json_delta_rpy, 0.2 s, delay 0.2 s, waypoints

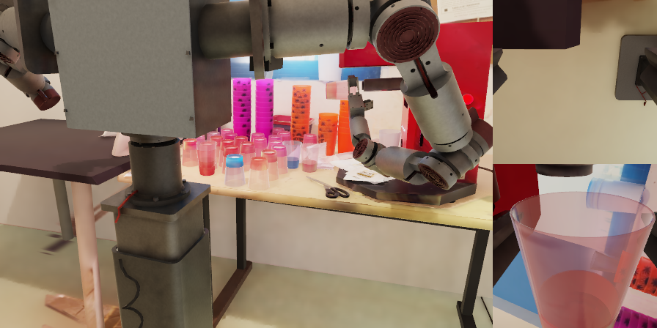R 625 -317 312, 92 19 34, 36 -7 -93, 71. L 308 471 184, -3 1 -100, 0 -100 -1, 82. Camera -682 -428 456, 89 33 -30, 34 -94 -1

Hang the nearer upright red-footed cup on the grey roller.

{"right": {"position": {"x": 1.8, "y": -11.9, "z": 9.5}, "rotation": {"roll": 3.5, "pitch": -0.5, "yaw": 0.5}, "grip": 0.78}, "left": {"position": {"x": -0.1, "y": -0.1, "z": -0.1}}}
